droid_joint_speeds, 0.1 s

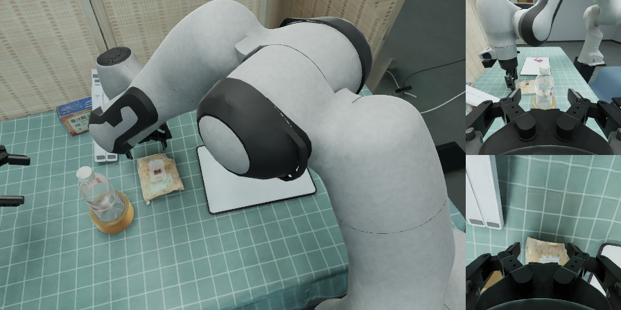R joints 29 36 2 -104 -2 140 -19, 558 80 49, 0 0 -100, 10 -100 0, 85. L joints 43 12 -9 -126 -45 87 102, 420 309 227, -6 -91 -41, -100 6 1, 85. Camera -8 4 803, 54 -16 -83, -28 -96 1

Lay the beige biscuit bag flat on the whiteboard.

[0.00, 0.06, 0.00, 0.01, 0.00, 0.04, 0.00, 0.00, 0.00, 0.02, 0.00, 0.02, 0.00, 0.00, -0.01, 0.00]
